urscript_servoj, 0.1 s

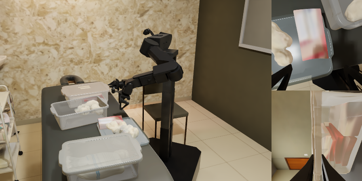R joints -10 2 36 -71 -97 12 14, 548 88 112, 68 74 1, 0 1 -100, 14. L joints -68 -38 44 117 69 17 -47, 198 529 154, 36 15 -92, 52 -85 6, 99. Torso joints 0. Base. Camera -544 1943 845, 38 -86 -34, -91 -40 0
servoj([-0.1700, 0.0299, 0.6255, -1.2451, -1.7006, 0.2097, 0.2381]) # right
rq_move(218) # right
servoj([-1.1815, -0.6705, 0.7651, 2.0437, 1.1974, 0.2987, -0.8237]) # left
rq_move(4) # left
set_torso([0.000])
set_base([0.000, 0.000, 0.0000])

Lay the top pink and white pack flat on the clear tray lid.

servoj([-0.1700, 0.0374, 0.6255, -1.2374, -1.7007, 0.2086, 0.2341]) # right
rq_move(157) # right
rq_move(0) # left
set_base([0.000, 0.000, -0.0006])
